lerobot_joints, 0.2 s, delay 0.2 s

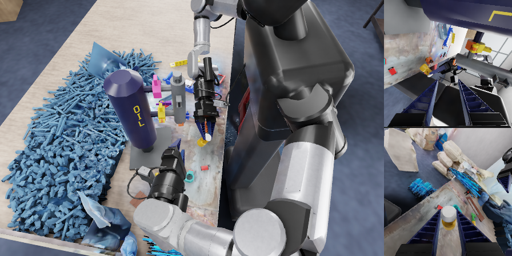R joints -59 -62 99 -118 -20 -11 -107, 191 39 126, -9 93 -37, 77 30 57, 34. L joints -65 81 -85 -90 -9 -66 -76, 299 133 240, -15 -92 -37, 20 -40 90, 47. Camera 278 469 887, -3 -53 -85, -100 5 0
{"right_j1.pos": -58.7, "right_j2.pos": -61.9, "right_j3.pos": 99.4, "right_j4.pos": -118.3, "right_j5.pos": -20.1, "right_j6.pos": -11.4, "right_j7.pos": -106.5, "right_grip.pos": 33, "left_j1.pos": -65.3, "left_j2.pos": 81.2, "left_j3.pos": -84.8, "left_j4.pos": -90.2, "left_j5.pos": -8.8, "left_j6.pos": -66.0, "left_j7.pos": -76.2, "left_grip.pos": 46}

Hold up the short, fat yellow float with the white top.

{"right_j1.pos": -58.7, "right_j2.pos": -61.9, "right_j3.pos": 99.4, "right_j4.pos": -118.3, "right_j5.pos": -20.1, "right_j6.pos": -11.4, "right_j7.pos": -106.5, "right_grip.pos": 0, "left_j1.pos": -60.4, "left_j2.pos": 79.2, "left_j3.pos": -81.5, "left_j4.pos": -89.4, "left_j5.pos": -10.6, "left_j6.pos": -65.5, "left_j7.pos": -57.2, "left_grip.pos": 47}
